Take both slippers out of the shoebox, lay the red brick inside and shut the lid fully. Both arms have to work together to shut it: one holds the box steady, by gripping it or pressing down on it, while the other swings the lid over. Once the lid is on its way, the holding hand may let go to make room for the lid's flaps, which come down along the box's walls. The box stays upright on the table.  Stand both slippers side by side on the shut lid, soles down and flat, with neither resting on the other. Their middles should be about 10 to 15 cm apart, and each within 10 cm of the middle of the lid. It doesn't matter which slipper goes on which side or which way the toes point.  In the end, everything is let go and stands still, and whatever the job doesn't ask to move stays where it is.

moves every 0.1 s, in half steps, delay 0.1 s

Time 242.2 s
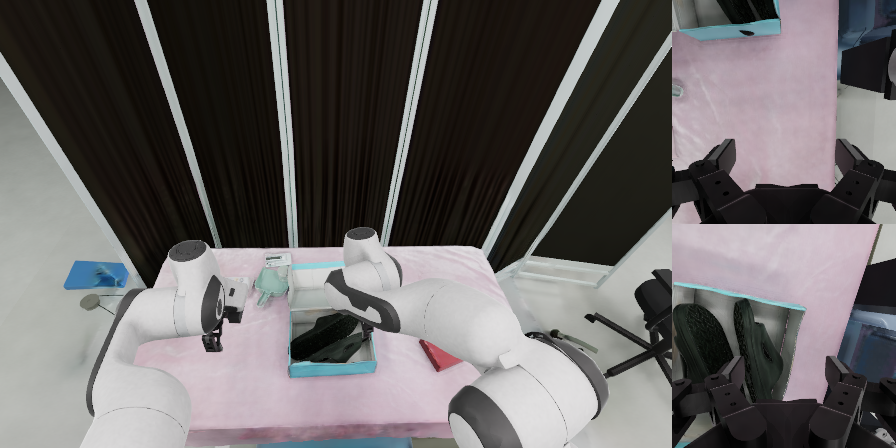C545 R523735378507598480528479406070e566623291 L431714359500600499497499400085e449630242

R422534534488488493495 L492502502
R437526527488492493500 L494502502
R433530529488492491500 L498502502
R428530531488490491500
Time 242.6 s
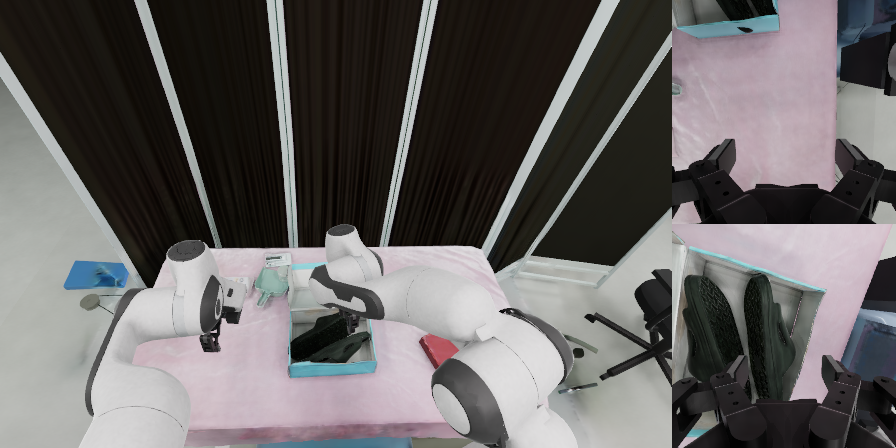C545 R513739382509597477533475409065e562627302 L430714359500600499496499400085e449629242

R420532536488488491500
R435528529490492494500
R430530531490492492493
R428532533488490491493
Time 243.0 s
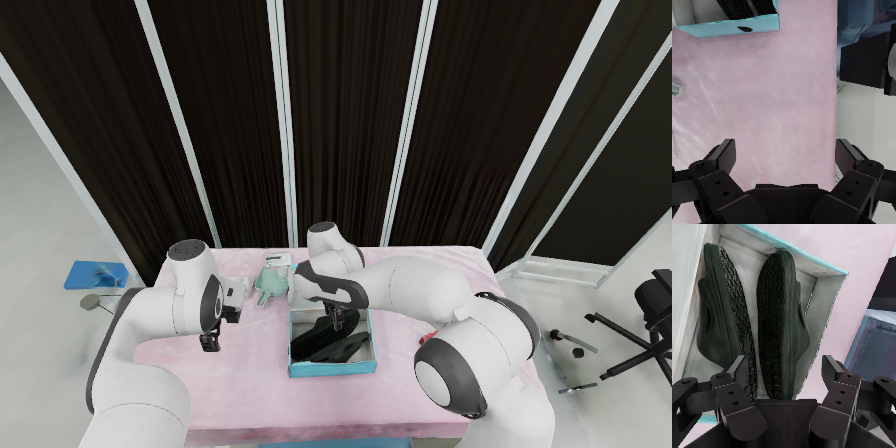C545 R503743386512596474538471412063e558632313 L430715359500600499496499400085e449629243

R424532535488490491495
R435528529490492494500
R441528527490492494500
R449524526492494492500
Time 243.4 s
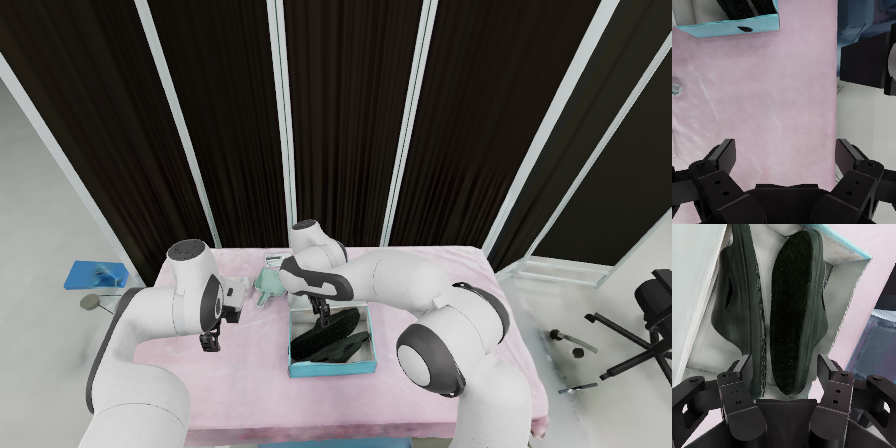C545 R493747389514594470543467416057e553639322 L430715359500600499496499400085e449629243

R455520524492494492500
R459518520494496494500
R465516516494496494500
R473512515496498494500
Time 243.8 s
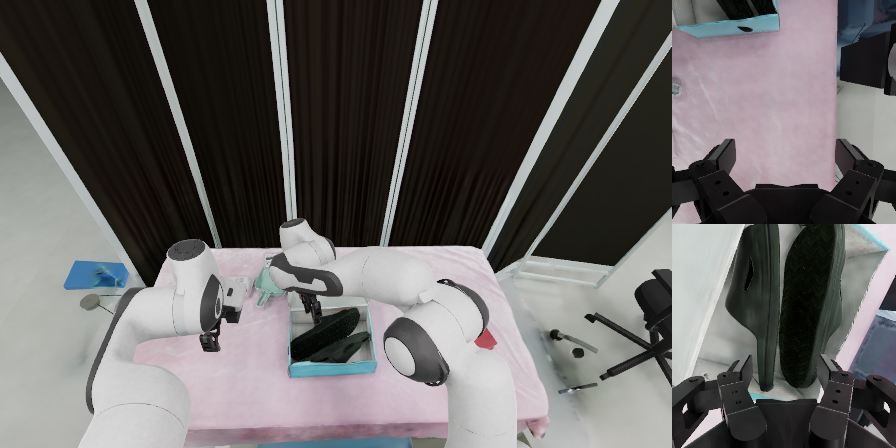C545 R487750392516593468545464418057e549645328 L430715359500600499496499400085e449629243

R477510511496498494500
R480508509496498494500
R480508509498496494500
R480510509498496494500
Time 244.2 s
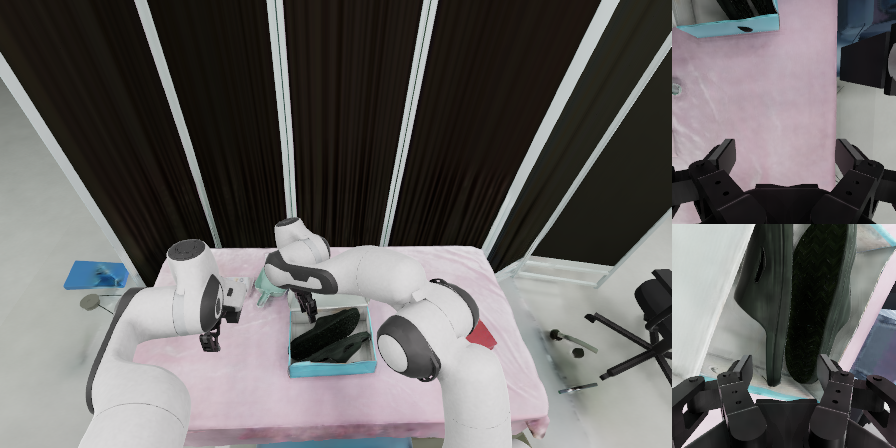C545 R483751394517593467546463420057e546648331 L430715359500600499496499400085e449629243

R484508505498498494500
R490508504498498494500
R496506502498500494500
R498504500498500494500
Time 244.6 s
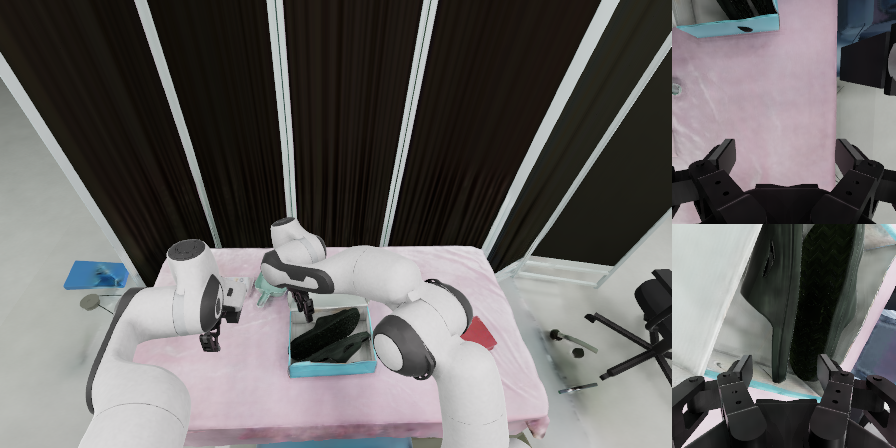C545 R481752395517593466547462420057e545650332 L430715359500600499496499400085e449629243

R500502500498500494500
R500502500500500494500
hold
hold
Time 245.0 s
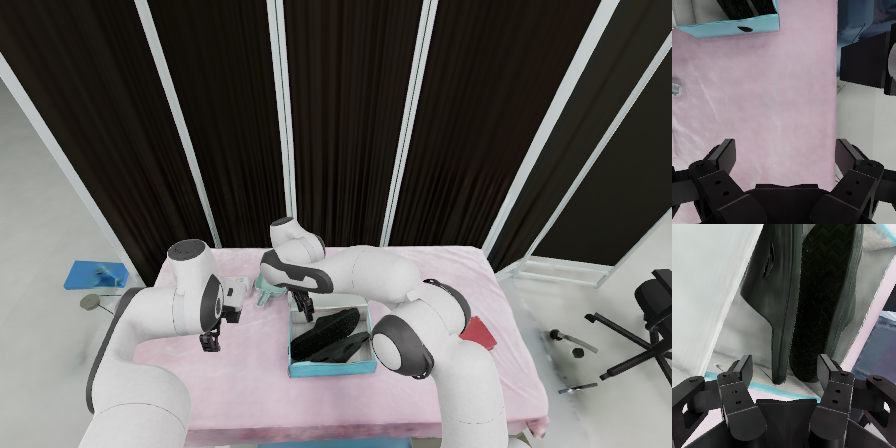C545 R481752395519592466547461421057e544651333 L430715359499600499496499400085e449629243

hold
hold
hold
hold
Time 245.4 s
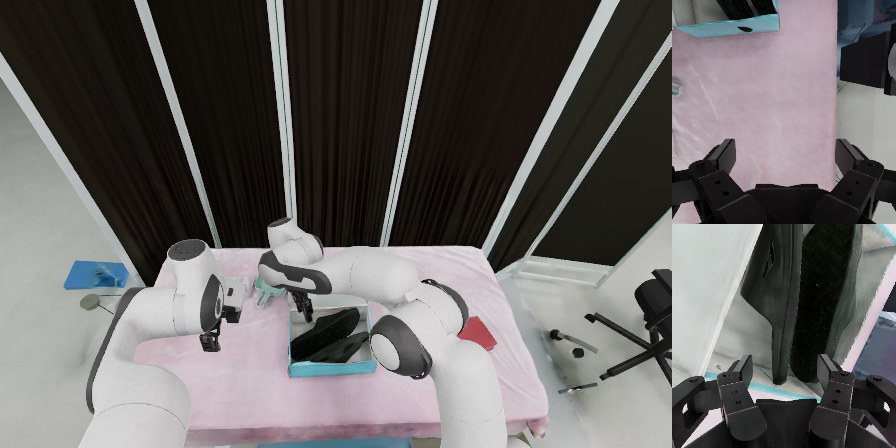C545 R481752395520592466546461420057e544652333 L430715359499600499496499400085e449629243

hold
R507526488
R513554481
R515566477
R519584473
R521586473
R521570479
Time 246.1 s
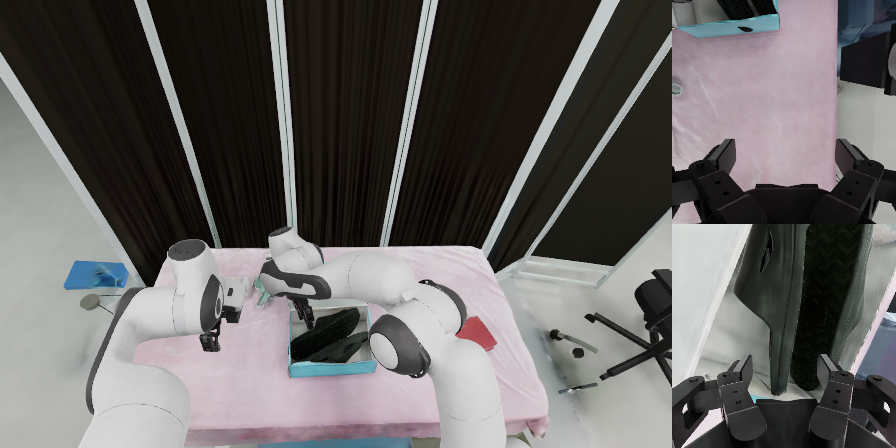C545 R482761392521591465546459421057e543653334 L430714359499600499496499400085e449629243

R523560481
R521550485
R521544487
R516532491
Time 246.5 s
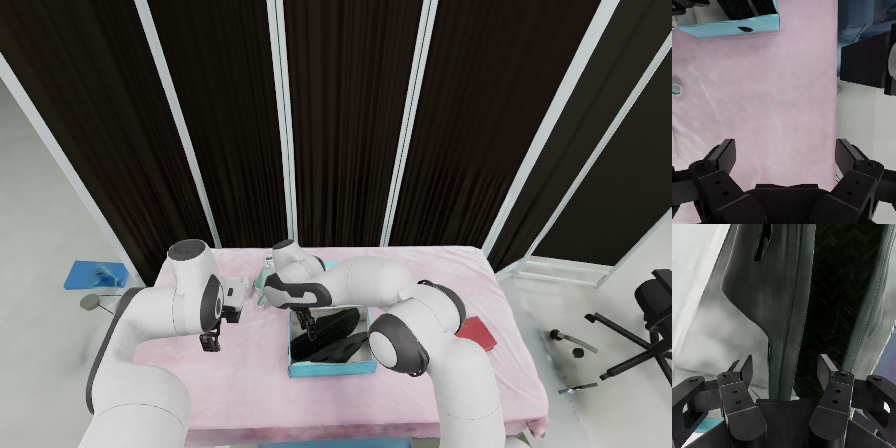C545 R484770388521591464546459421057e543654335 L430714359499600499496499400085e449629243

R516530493
R514526495
R514526495
R514526495
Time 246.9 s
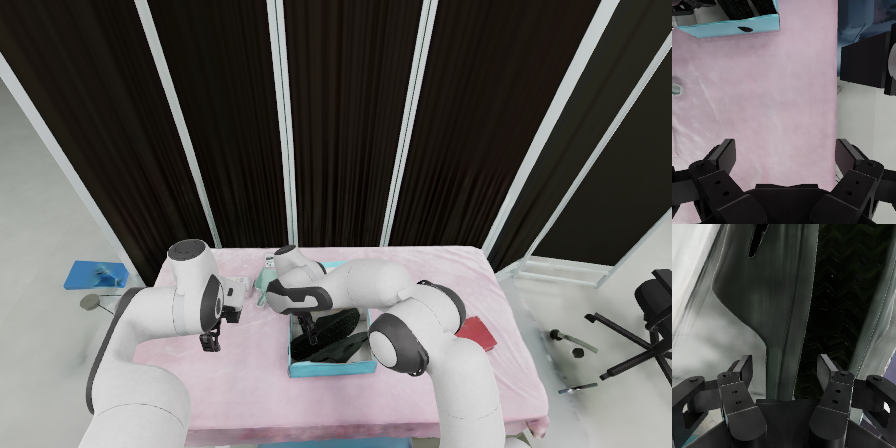C545 R485773387521591465546459421057e543654335 L430714359499600499496499400085e449629243

R514528497
R514528497
R514526497
R512520499
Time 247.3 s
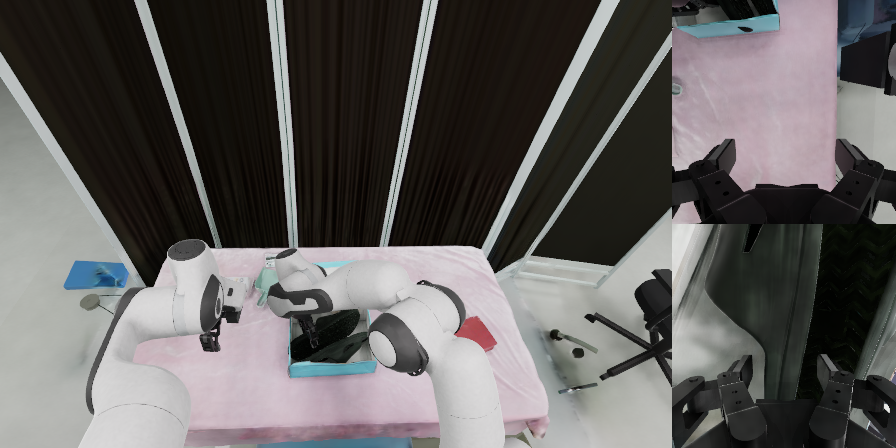C545 R485776386521591465546459421057e543655335 L430714359499600499496499400085e449629243

R512514501
R510510502504500502460
R510508502504500502460
R510508502504500502460
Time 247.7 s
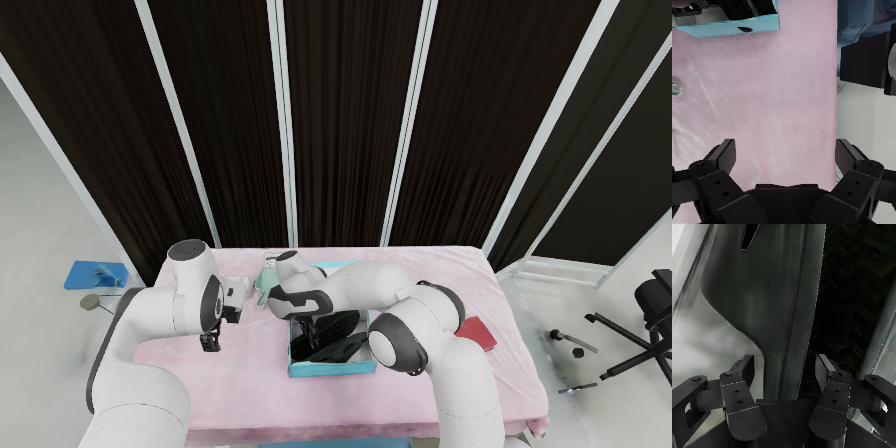C545 R486777385521591465546459422050e543655335 L430715359499600499496499400085e449629243

R508508502504500504460
R508506502504500502464
R508502500502500502473
R506500504502500502482
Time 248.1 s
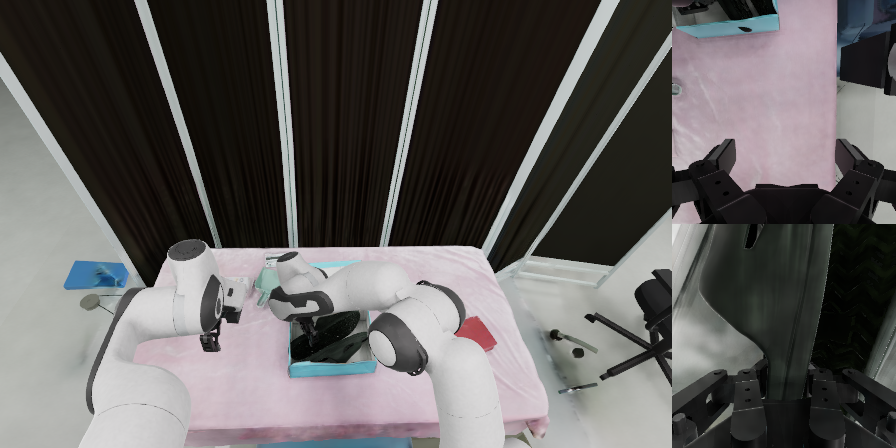C545 R486779385521591465546459421018e543655335 L430715359499600499496499400085e449629243

R506498504502500502482
R506498504502500502482
R504498504
R504498502
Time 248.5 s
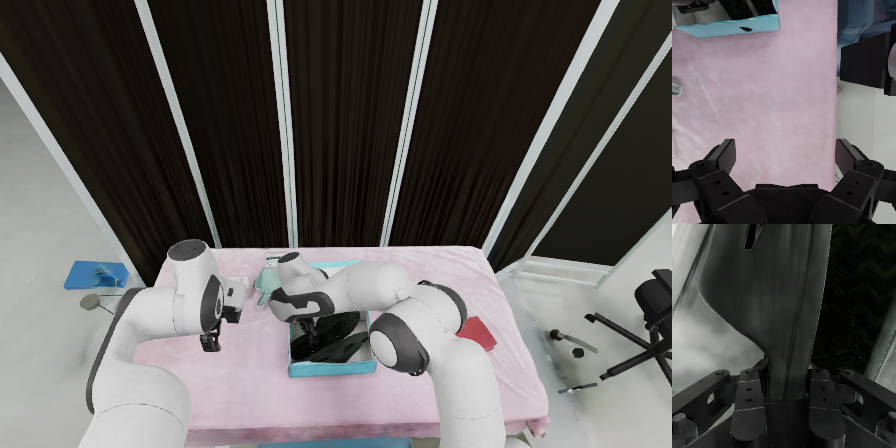C545 R486779385520592466546461421018e544654335 L430715359499600499496499400085e449629243

hold
hold
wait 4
R504488492
R509476488
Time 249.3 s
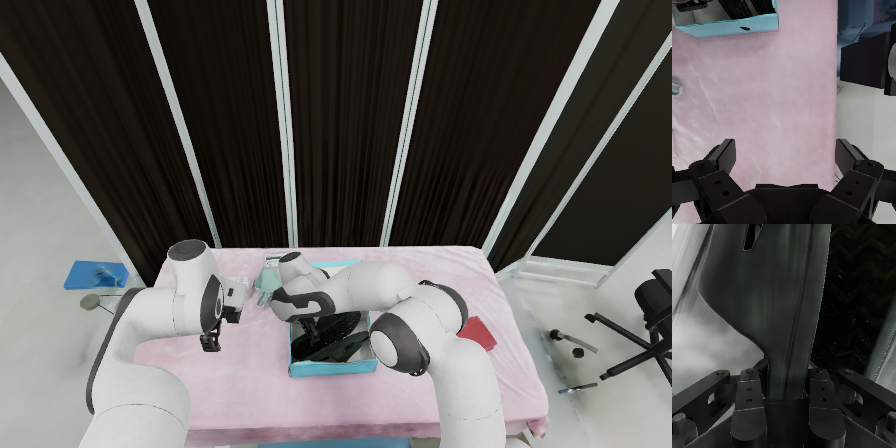C545 R487778386520592467546461420018e544653334 L430715359499600499496499400085e449629243

R511458482
R513442479
R511418476
R509400472
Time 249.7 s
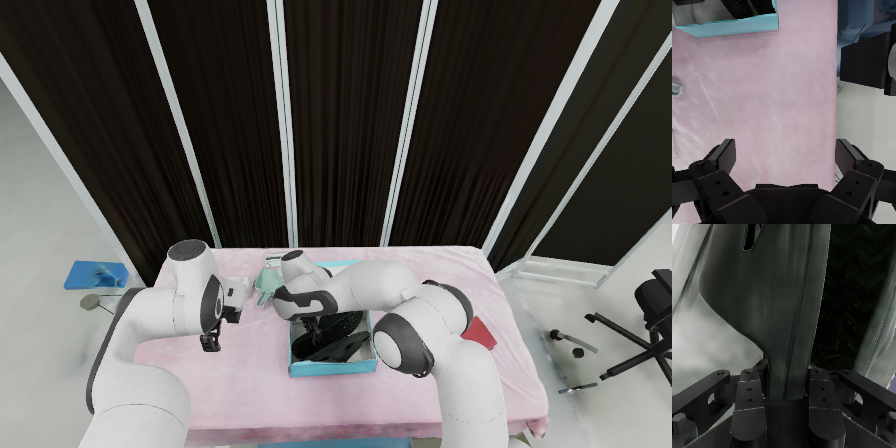C545 R489775385519592467547462420017e546651333 L430715359499600499496499400085e449629243

R505414474
R501410474
R497408474
R495400476494500498490
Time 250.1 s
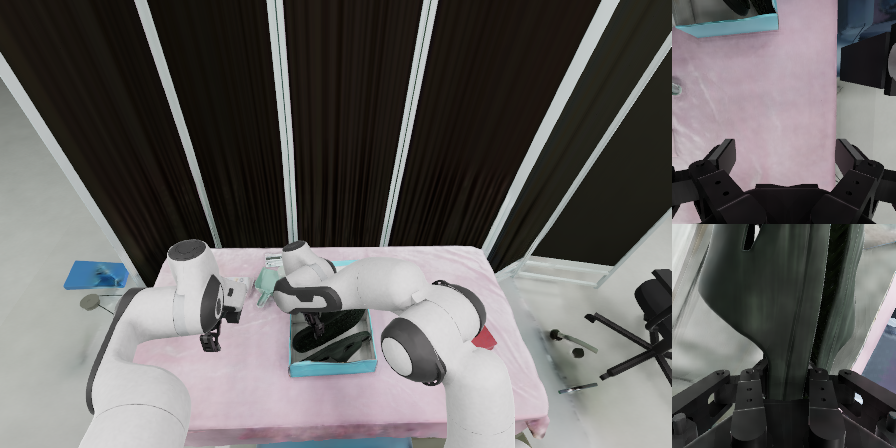C545 R490763385519593468547463420017e548644327 L430715359499600499496499400085e449629243

R493422478494500498490
R507420474494494498490
R521420473494488498490
R529422469494486498490
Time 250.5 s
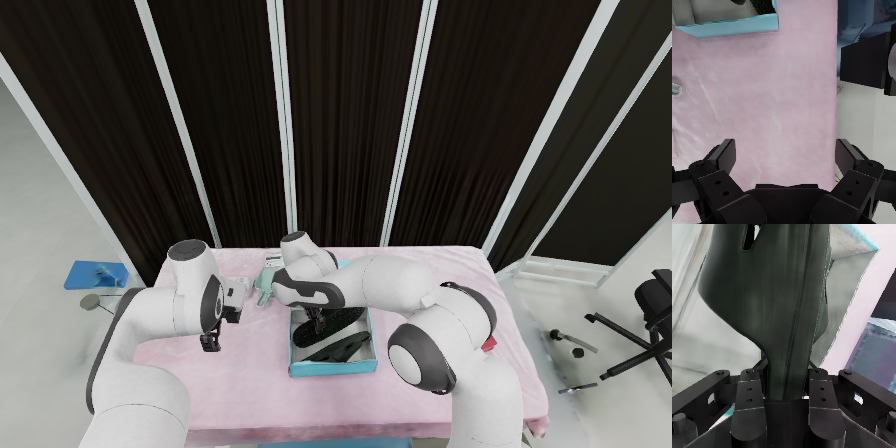C545 R492752384520593469548463421017e550640323 L430715359499600499496499400085e449629243

R550440462494478498490
R568460455494472498490
R576476451496468496490
R586486450498466494490
